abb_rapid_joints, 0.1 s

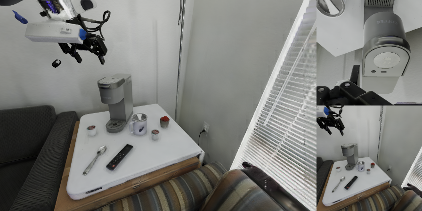R joints 14 -2 -4 -126 25 154 -39, 631 128 416, 46 26 -85, -48 88 1, 89. Camera 338 -370 500, 76 48 -45, 55 -83 3
MoveAbsJ [13.8,-1.8,-3.8,-126.5,24.9,153.7,-39.3], vmax, fine, tool0;
g_MoveTo 88.6;

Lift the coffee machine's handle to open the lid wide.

MoveAbsJ [14.8,1.7,-3.5,-122.5,30.7,155.7,-45.5], vmax, fine, tool0;
